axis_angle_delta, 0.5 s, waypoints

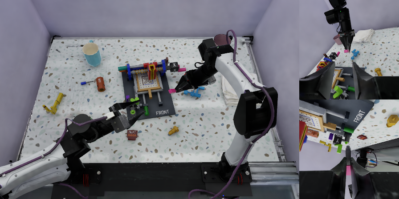R 310 -114 159, -3 49 -87, -89 -40 -20, 10. L 175 41 268, 45 -88 14, -79 -46 -41, 36. Camera -168 10 949, 48 0 -88, -1 -100 0

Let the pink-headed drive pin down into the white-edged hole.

right position: -4.6 6.4 5.0; rotation: 0.89 -0.10 0.44 19.6; gripper: 0.0
left gripper: 3.6
